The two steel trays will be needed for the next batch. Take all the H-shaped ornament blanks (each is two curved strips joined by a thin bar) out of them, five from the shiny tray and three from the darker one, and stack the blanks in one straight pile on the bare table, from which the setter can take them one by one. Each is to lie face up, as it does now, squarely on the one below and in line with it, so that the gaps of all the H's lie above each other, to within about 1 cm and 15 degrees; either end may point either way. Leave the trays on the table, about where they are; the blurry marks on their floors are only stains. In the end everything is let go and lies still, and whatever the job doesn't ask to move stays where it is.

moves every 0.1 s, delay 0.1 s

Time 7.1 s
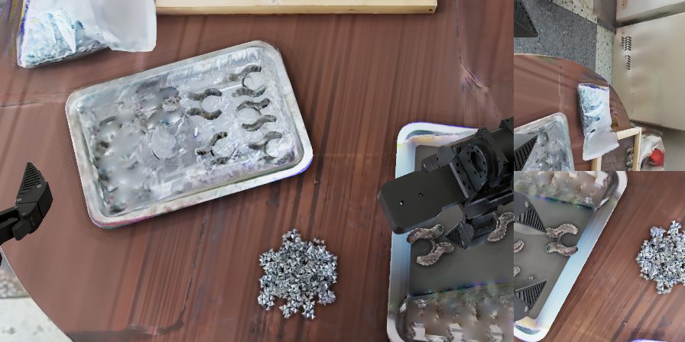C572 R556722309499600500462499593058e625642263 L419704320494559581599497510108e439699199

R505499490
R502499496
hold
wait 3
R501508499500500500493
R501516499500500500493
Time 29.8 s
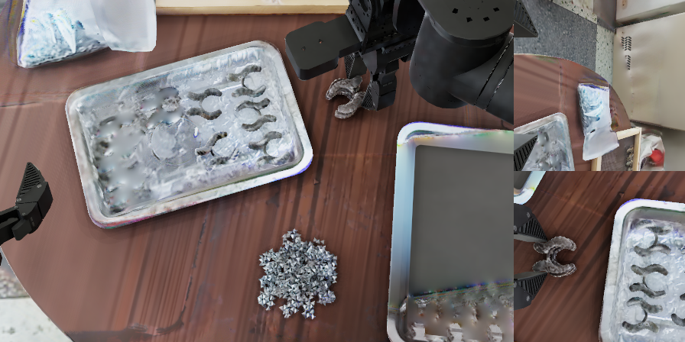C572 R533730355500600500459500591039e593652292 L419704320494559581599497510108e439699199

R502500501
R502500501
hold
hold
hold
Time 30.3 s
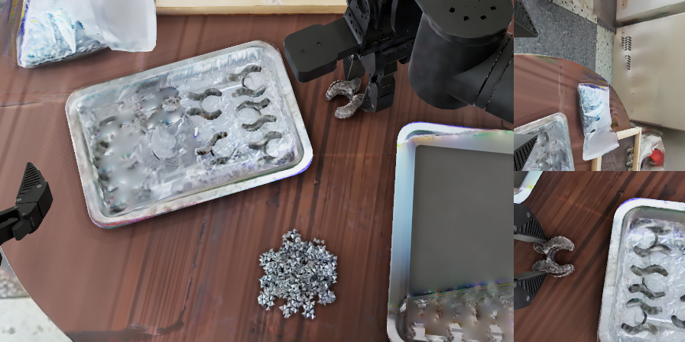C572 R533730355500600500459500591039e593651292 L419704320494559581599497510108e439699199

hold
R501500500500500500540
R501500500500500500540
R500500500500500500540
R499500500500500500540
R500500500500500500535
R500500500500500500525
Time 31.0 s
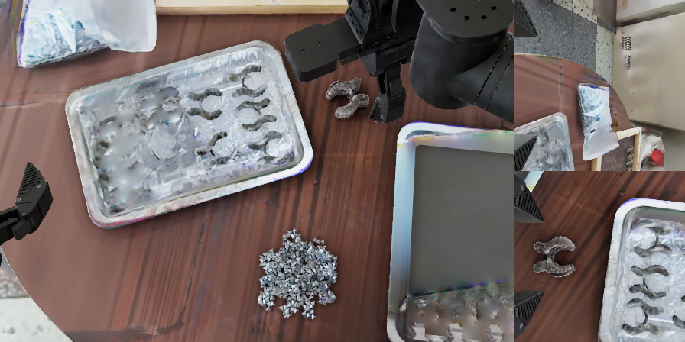C572 R533730355500600500459500591089e593651292 L419704320494559581599497510108e439699199

R500500500500500500513
hold
hold
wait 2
R500492500
R500484500
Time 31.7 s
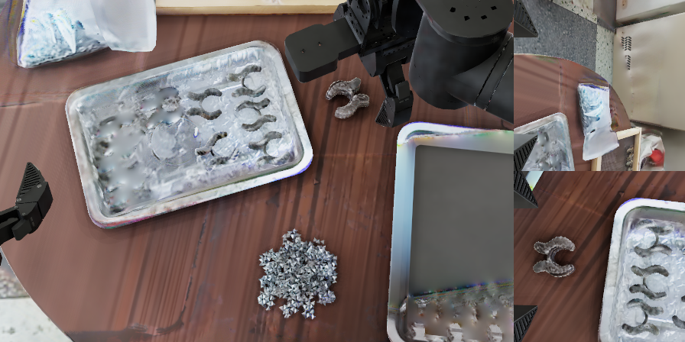C572 R533730355500600500459501591109e592651293 L419704320494559581599497510108e439699199

R486472498501502500500
R472465495501505500500
R447475490501505501500
R434490487501505501500
R433499484500504501500
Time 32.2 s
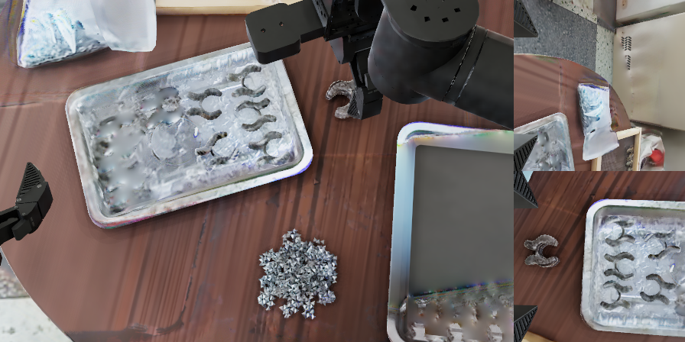C572 R520719352501600501467500594109e586649296 L419704320494559581599497510108e439699199

R440500486500505500500e451495514
R459499491500504500500e465490511
R474497496
R491499500
R497500499
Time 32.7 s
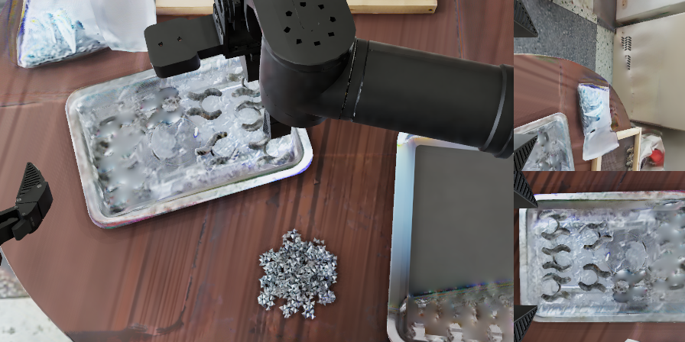C572 R498719347500600500473500596109e567648301 L419704320494559581599497510108e439699199

hold
hold
R491503503500504500460
R481505504500508501460
R469508504500508501460
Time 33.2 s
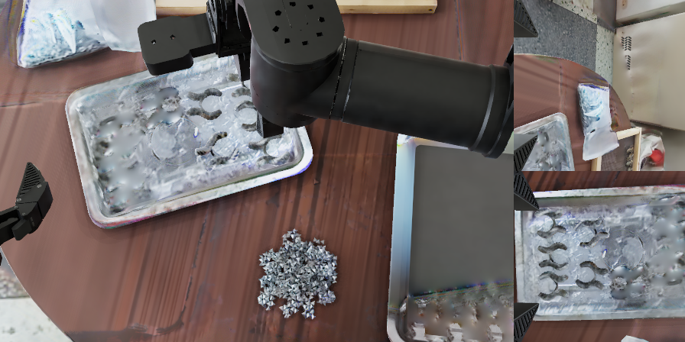C572 R496719348500600501477499597097e563649301 L419704320494559581599497510108e439699199

R465510505499508501463
R464513504499508502479
R465514505499509502488
R472520503499509501500e460500490
R476523501499508501500e463501489
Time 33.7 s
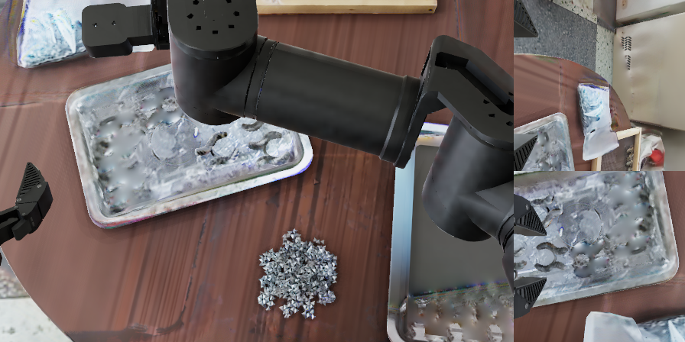C572 R479725351497600500492499600052e544650299 L419704320494559581599497510108e439699199

R488519501500505500500
R495516498
R500512498
R500509498
R498505498
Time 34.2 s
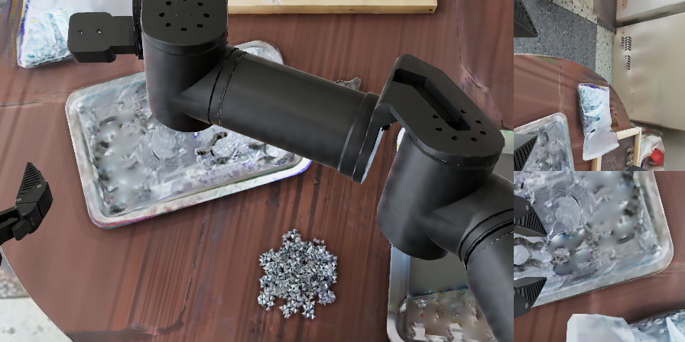C572 R475733352497600501498499600052e535652295 L419704320494559581599497510108e439699199

R498503498
R499501498
hold
hold
hold
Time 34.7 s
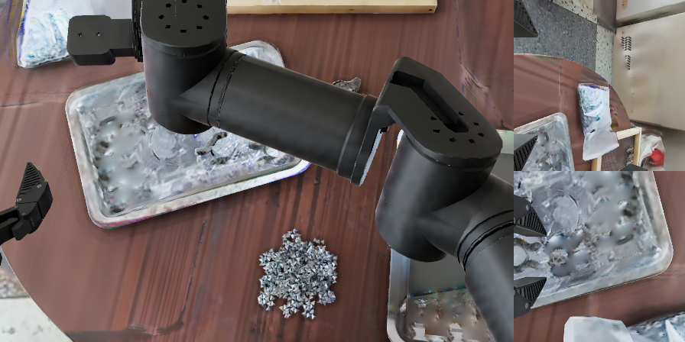C572 R475734352497600501497499600052e534652295 L419704320494559581599497510108e439699199

hold
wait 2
R500500500500500500460
R499499500500500500460
R499499500500500500460
R500500500500500500464
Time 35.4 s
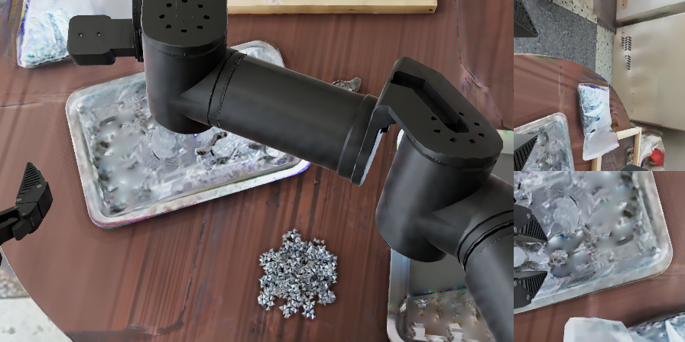C572 R475734351497600500498500600037e535652295 L419704320494559581599497510108e439699199

R500493500500500500464
R500487500500500500464
R509473502500497500490
R518464503500494500490
R540472508502491500490
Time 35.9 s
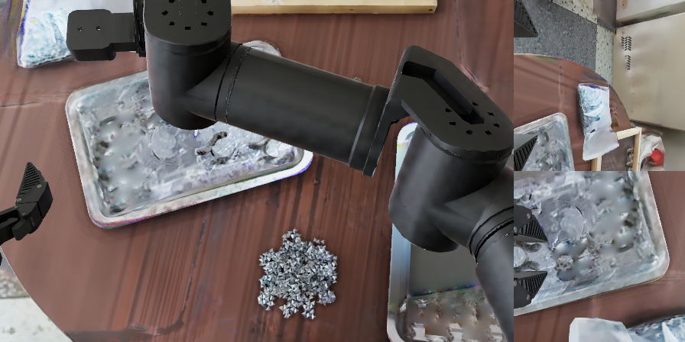C572 R477727350497600498495501600037e540650297 L419704320494559581599497510108e439699199

R555485507502489501490
R567496505501489500490
R566500502500489500490e570493499
R564500502499488500490e565490494
R566498504500489499490
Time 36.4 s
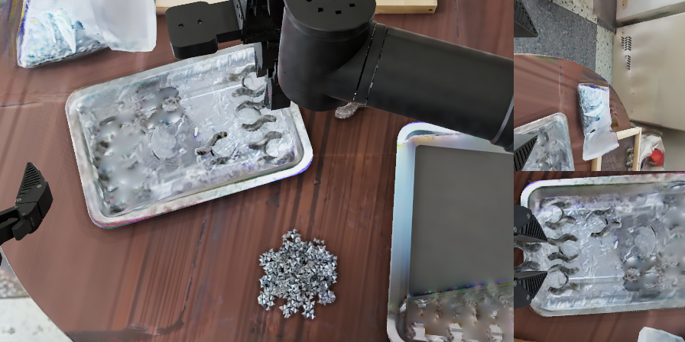C572 R505722352496600499475500597037e572647301 L419704320494559581599497510108e439699199

R559499503500491500490
R551500502500491500490
R534499502501494500490
R522499501501497500490
R507499499
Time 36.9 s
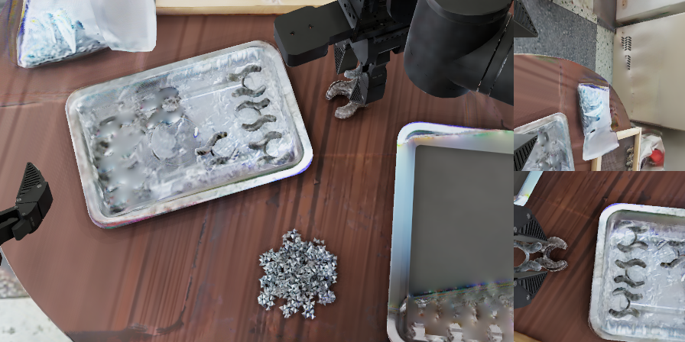C572 R529722354497600499462500592037e593644295 L419704320494559581599497510108e439699199

R503499500
hold
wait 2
R493501498
R487503495
R483508493
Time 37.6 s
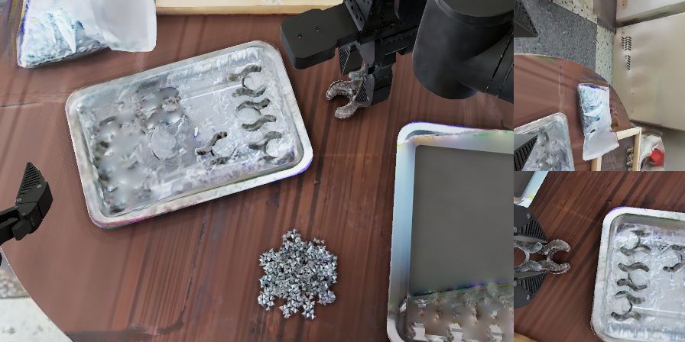C572 R529722353497600499461499592037e595644295 L419704320494559581599497510108e439699199

R483512492
R490513495
R497511498
R501509500
R500508499
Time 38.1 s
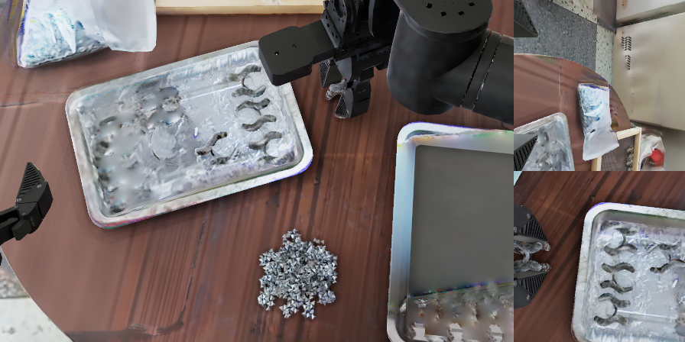C572 R524727351497600499461499592037e591646295 L419704320494559581599497510108e439699199

R500505499
R500502500
hold
hold
R500500500500500500516
R500500500500500500516
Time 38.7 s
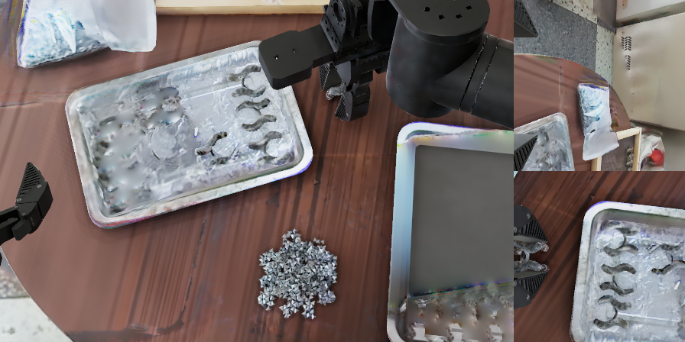C572 R524728351497600499461499592037e591647295 L419704320494559581599497510108e439699199

R500494500500500500514
R500488500500500500507
R489478499500501499500
R478473497501503499500
R456482491501504499500
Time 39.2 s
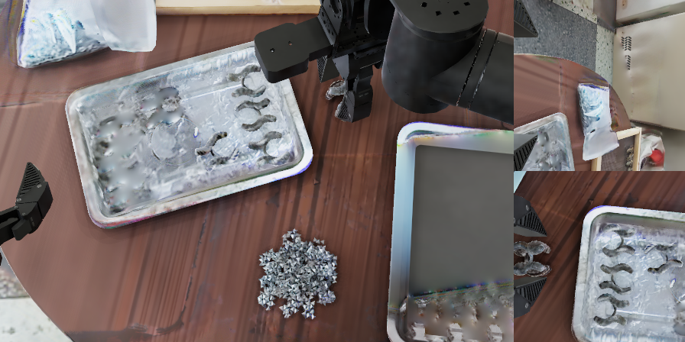C572 R522723350498600499462501593052e589646297 L419704320494559581599497510108e439699199

R444494486501505499500
R444501483500504499500
R453502486500504499500
R469501492501503499500
R479500495
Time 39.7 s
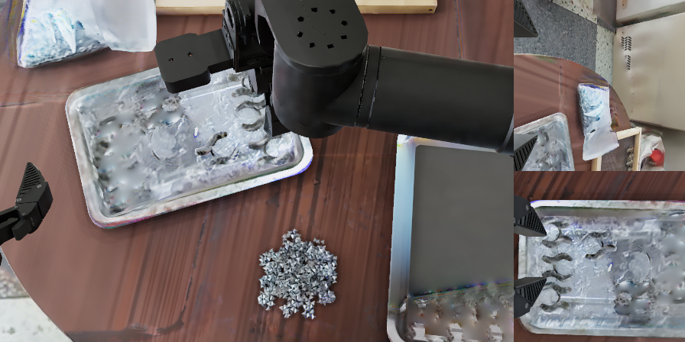C572 R499721344500600500470500595052e570647301 L419704320494559581599497510108e439699199

R492500499
R498499501
R501499502
hold
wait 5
R497507499500501500473
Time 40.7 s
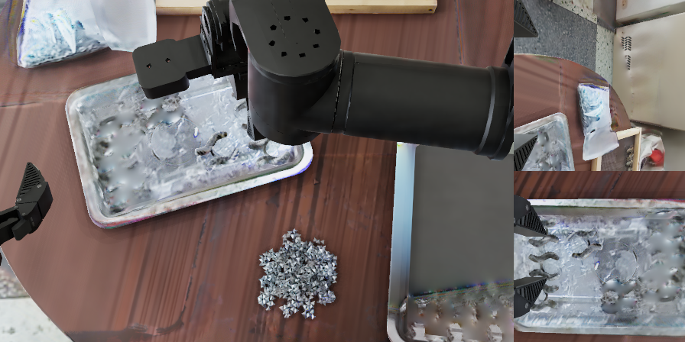C572 R495721343500600500470500596052e566648302 L419704320494559581599497510108e439699199

R494514498500501500473
R493522496499500500480
R495525496499500500493
R497522496
R498517496
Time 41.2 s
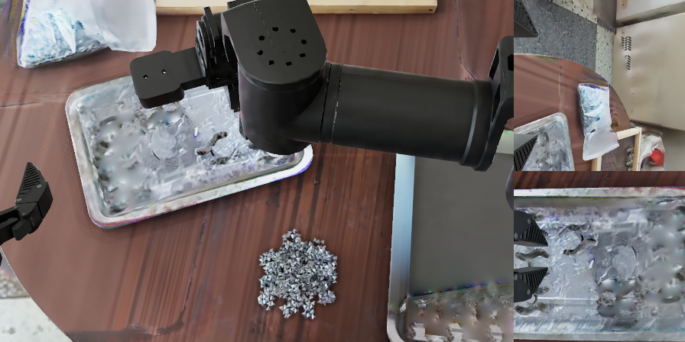C572 R494729343500600501472499596027e563651300 L419704320494559581599497510108e439699199

R499511498
R499509498
R498505498
R498502497
R498501498
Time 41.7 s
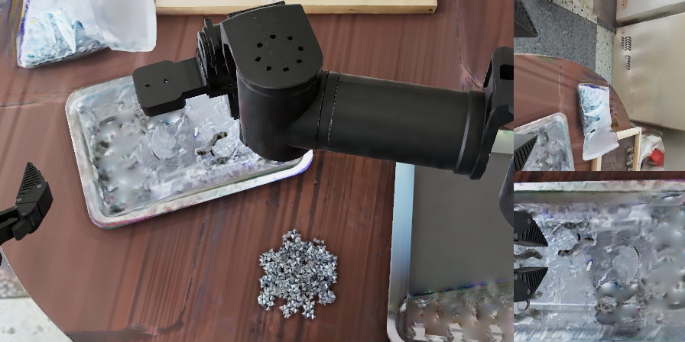C572 R494733343500600501472499596026e562654299 L419704320494559581599497510108e439699199

R498501498
R498501498
R498501498
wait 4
R500500499500500500474
R500500499500500500474
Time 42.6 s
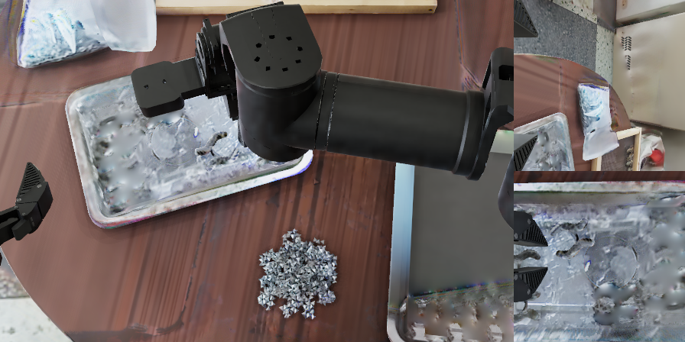C572 R493733343500600500472500596023e562654299 L419704320494559581599497510108e439699199

R501500500500500500482
R501500500500500500487
R501493500500500500487
R501487500500500500487
R505472503500499500490
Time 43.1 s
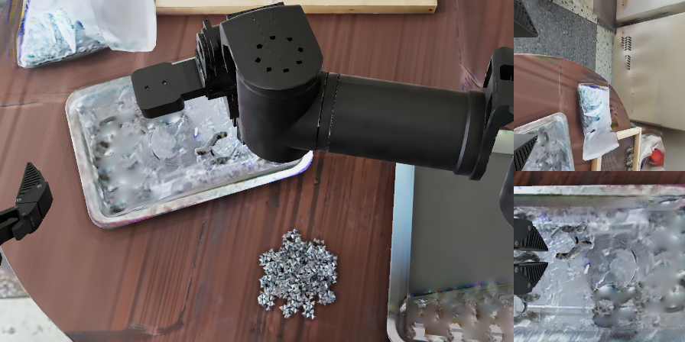C572 R493732342500600500471500596014e564653299 L419704320494559581599497510108e439699199

R511460505501498500490
R532466512502497500490
R550478514502496500490
R563490515501496500490
R561494514500495500490
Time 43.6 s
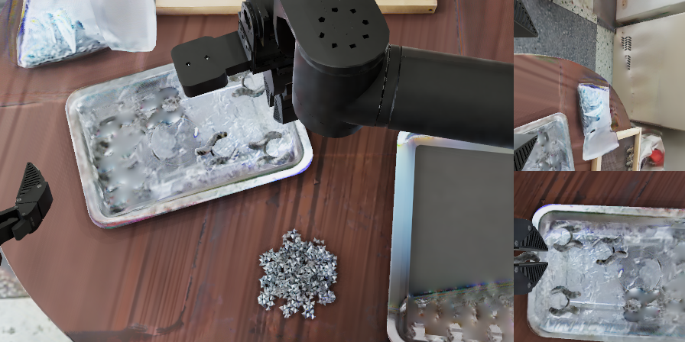C572 R508720345500600500466500594014e577646300 L419704320494559581599497510108e439699199

R555498511500497500490
R548498510501498500490
R532498507501498500490
R521498505
R508498503
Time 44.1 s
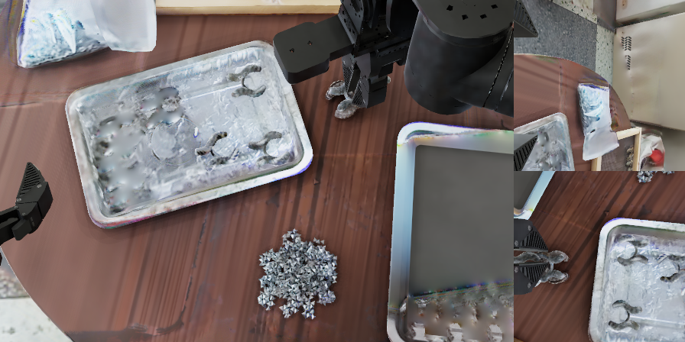C572 R531720349501600500461500592014e596642295 L419704320494559581599497510108e439699199

R503498502
R499497501
R499497501
R499498502
R500498502
R500498501
R500498501
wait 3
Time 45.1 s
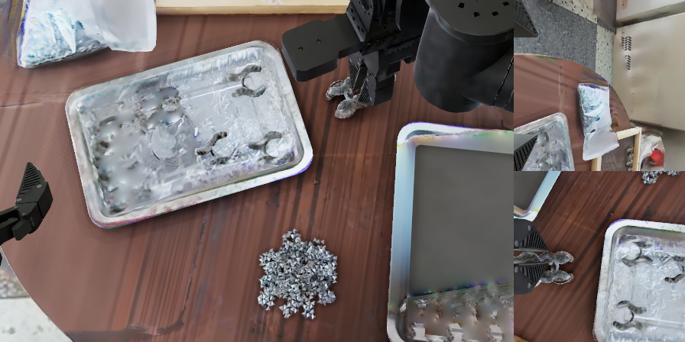C572 R532719350501600500461500592014e597642294 L419704320494559581599497510108e439699199

hold
R493502497500498500490
R486504494
R480509490499497500490
R480513489
R488514493
R496513497
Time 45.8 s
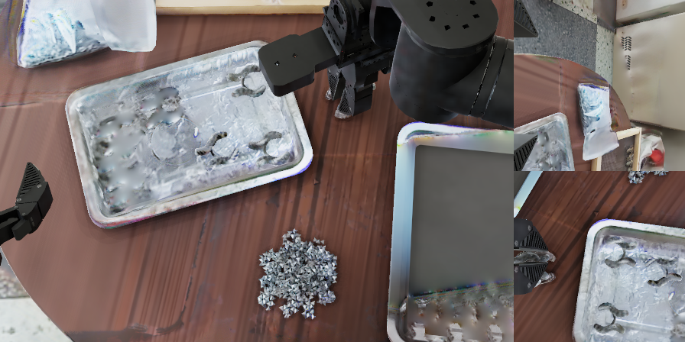C572 R525722347500600500458500591014e594644295 L419704320494559581599497510108e439699199

R501511499
R500510498
R500506498
R500503499
R500502499
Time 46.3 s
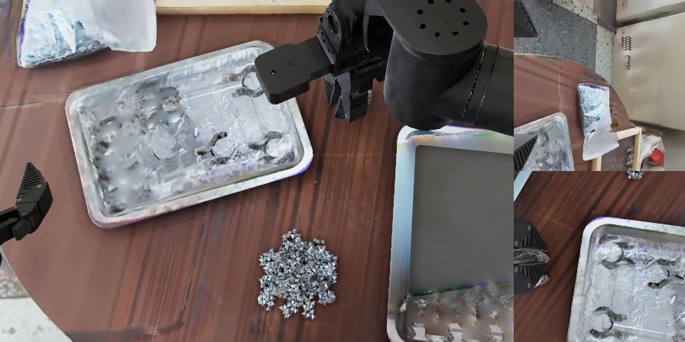C572 R525725347500600500458500591014e593645295 L419704320494559581599497510108e439699199

R500502499
R499502499
R499502499
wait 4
R500500500500500500514
R500500500500500500513
R500494500500500500511
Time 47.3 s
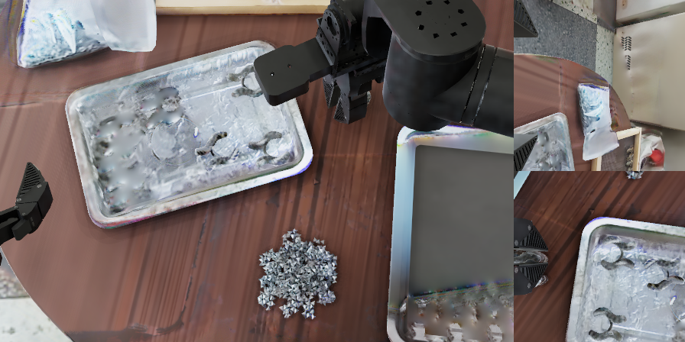C572 R525726347501600500458500591018e592645295 L419704320494559581599497510108e439699199

R500488500500500500505
R491480505501502501500
R482474509501504501500
R462484516501506501500
R449497522501507500500
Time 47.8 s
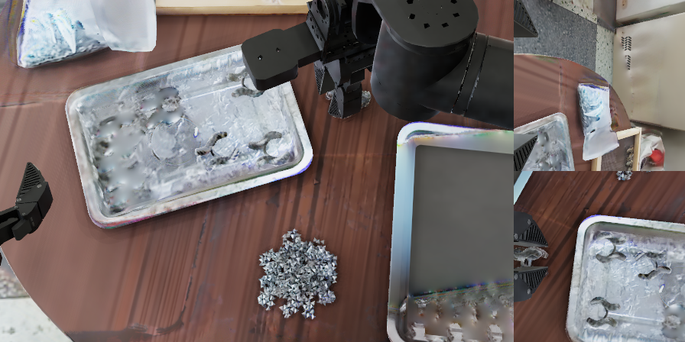C572 R520719349500600500462500592026e588644297 L419704320494559581599497510108e439699199

R449504518500506500500
R457504516500506500500
R473503512500505500500
R482501507
R493500505
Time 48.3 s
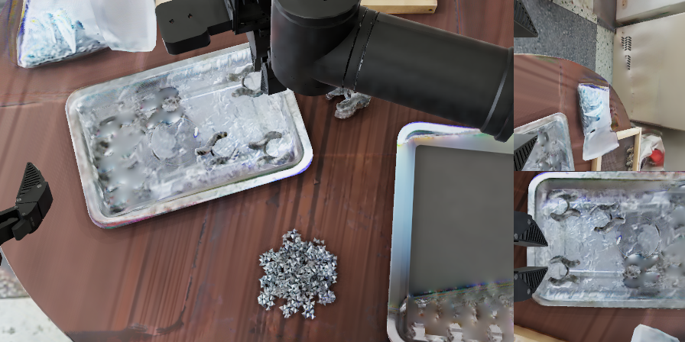C572 R500721356500600500471500596026e566646303 L419704320494559581599497510108e439699199

R497499502
hold
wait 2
R500506500
R500514500
R500522499
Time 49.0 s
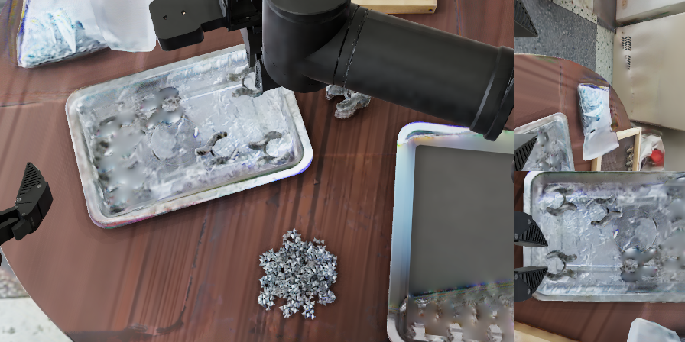C572 R499722357500600501471499596026e563646302 L419704320494559581599497510108e439699199

R499524498
R500520498
R500516498
R500511498
R499509498
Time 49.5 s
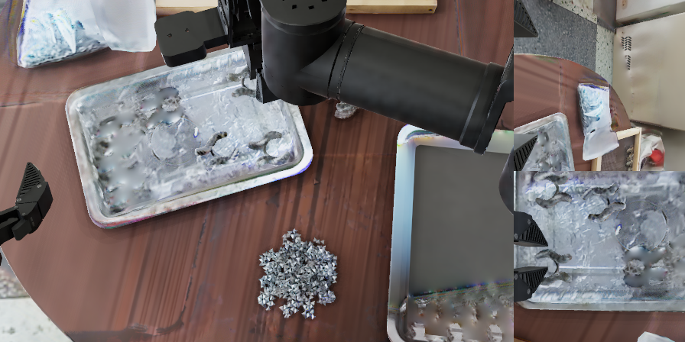C572 R499732357501600501471500596026e562650301 L419704320494559581599497510108e439699199

R499505499
R499502499
hold
hold
R500500499500501500474
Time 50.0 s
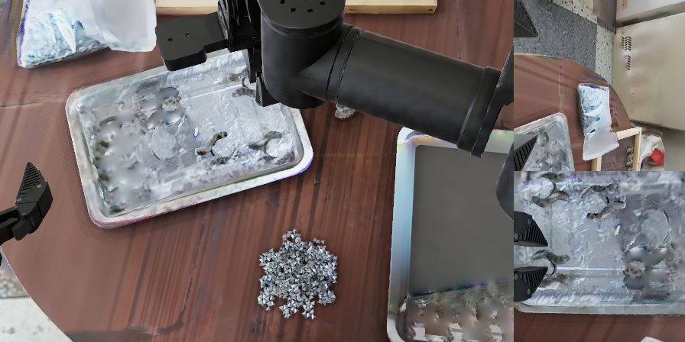C572 R499733357500600500471500596026e561651301 L419704320494559581599497510108e439699199

R500499499500501500474
R500499500500500500482
R500500500500500500491
R500493500500500500490
R500486500500500500490
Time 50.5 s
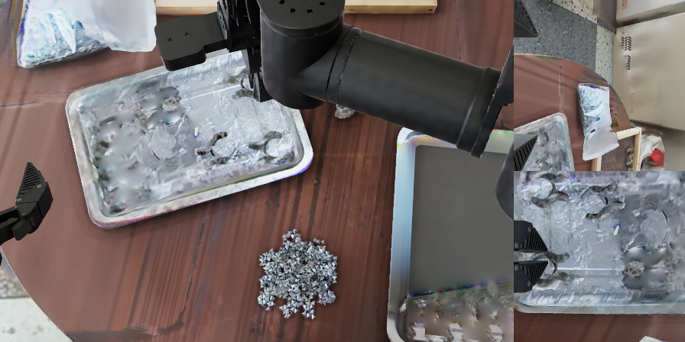C572 R499733357500600500471500596011e562650301 L419704320494559581599497510108e439699199

R506469501501499500490
R512457502501498500490
R533463502501497500490
R552475500501496500490
R566489497500496500490
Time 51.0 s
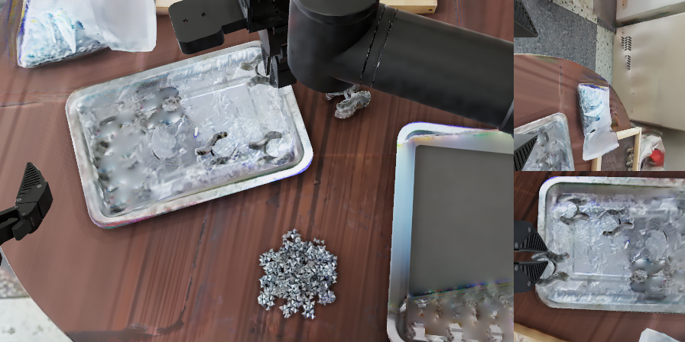C572 R507719356500600500467500595011e572644302 L419704320494559581599497510108e439699199

R566496495500495500490
R560500495500496500490
R553500496500497500490
R536499497
R523500498501499500490
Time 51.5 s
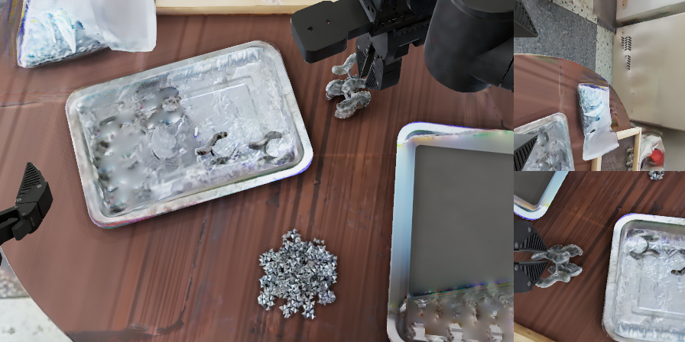C572 R536717354500600500461500592011e598640294 L419704320494559581599497510108e439699199

R508499498
R504500499
hold
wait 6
R493502498500501500490
R487504495
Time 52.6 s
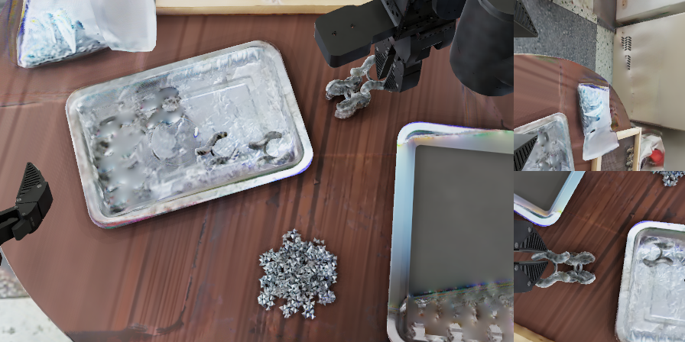C572 R540717353500600501460499592011e601640292 L419704320494559581599497510108e439699199

R483508493500502500490
R484512493
R490513495
R497512497
R501509500
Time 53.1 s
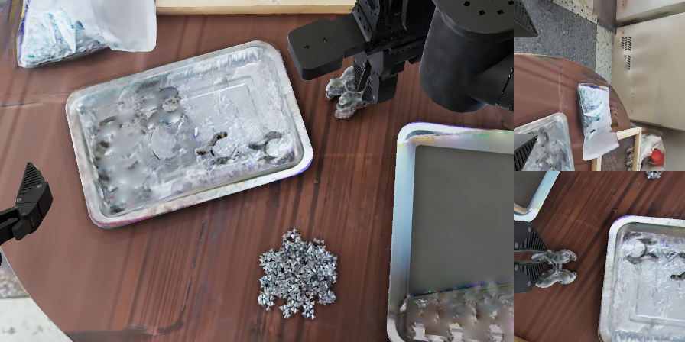C572 R534722351500600501462499593011e598642293 L419704320494559581599497510108e439699199

R500508500
R499505499
R500502499
hold
hold
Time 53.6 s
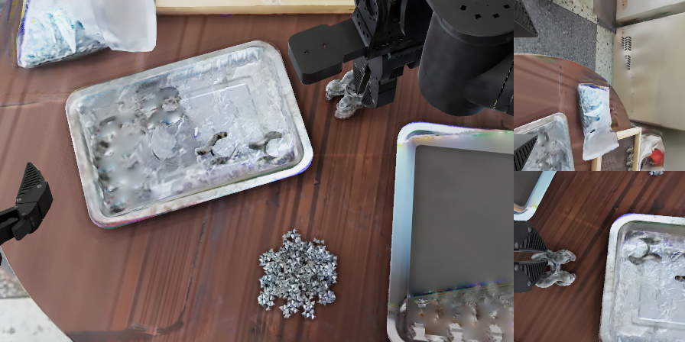C572 R534724351500600501462499593011e598643293 L419704320494559581599497510108e439699199

R500500500500501500516
R500500500500501500516
R500494500500500500514
R499487500500500500506
R487480497
R475477493
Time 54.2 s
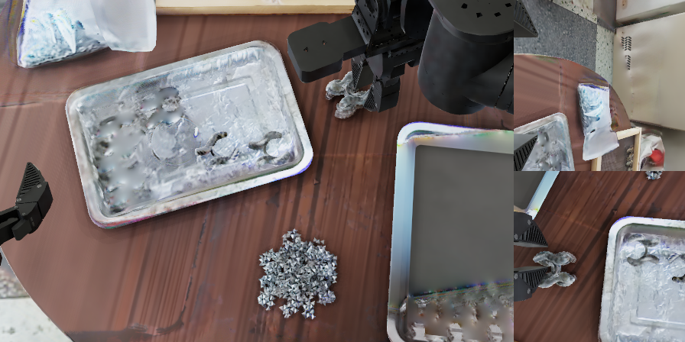C572 R534721350500600500463500593025e596643294 L419704320494559581599497510108e439699199

R455489485500500500500
R444503481
R444510478499500500500
R452510481
R469507488
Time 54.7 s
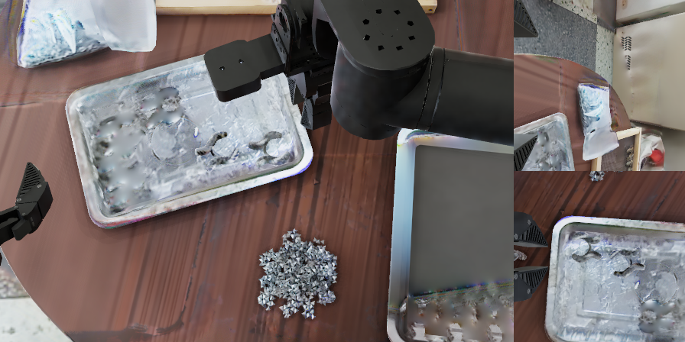C572 R511719342500600500464500593025e583645299 L419704320494559581599497510108e439699199

R480504492
R493502498
R498501500
hold
hold
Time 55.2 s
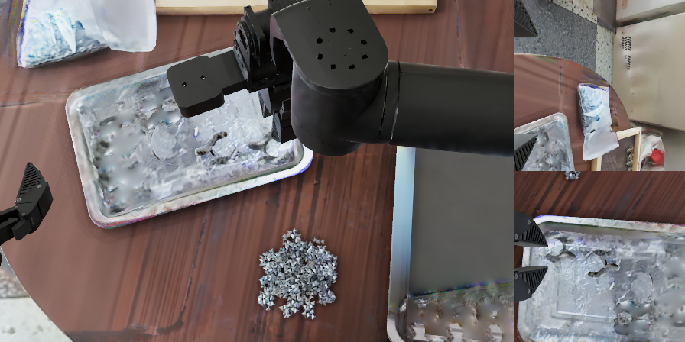C572 R504721339500600500464500593025e576647300 L419704320494559581599497510108e439699199

hold
R501507501
R501515501
R500522499500501500500
R500524499
R500521498
R500516499
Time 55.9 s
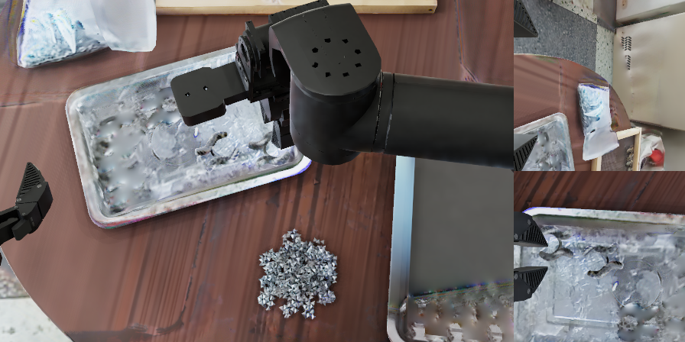C572 R504729340500600501465499594025e575651299 L419704320494559581599497510108e439699199

R499511499
R499508499
R499504499
R500502499
hold
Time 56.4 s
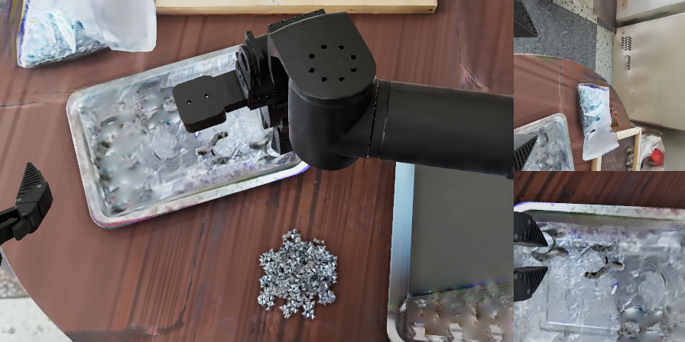C572 R504733340500600501465500594025e575653298 L419704320494559581599497510108e439699199

hold
R500500499500500500475
R500500499500500500475
R501499499500500500482
R501499500500500500486
R501493500500500500486
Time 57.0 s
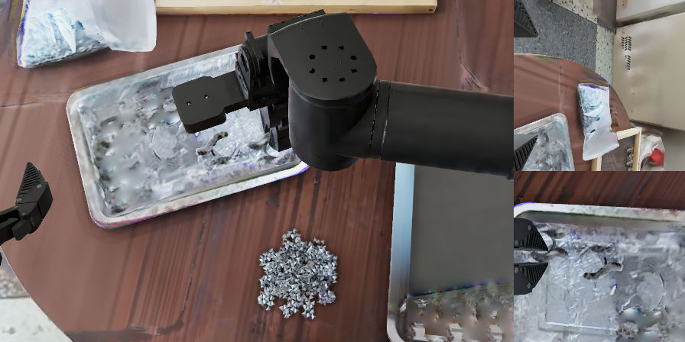C572 R504733340500600501465500594015e575652298 L419704320494559581599497510108e439699199

R500486500500500500486
R503469504
R506456506
R524458520501499500490
R539467530501498501490
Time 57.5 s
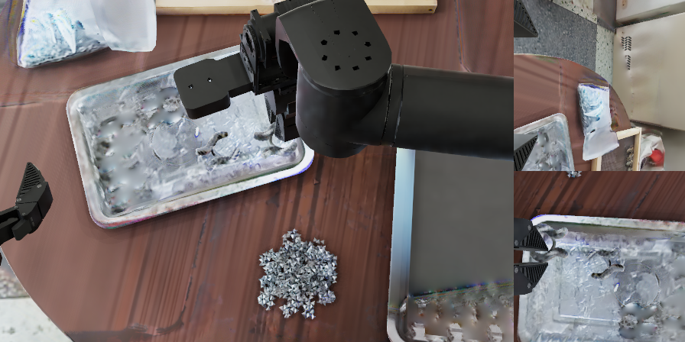C572 R507722340501600499464501593015e578648299 L419704320494559581599497510108e439699199

R553482537501499500490
R554492537
R550497533501500500490
R544496530
R530497521500500500490
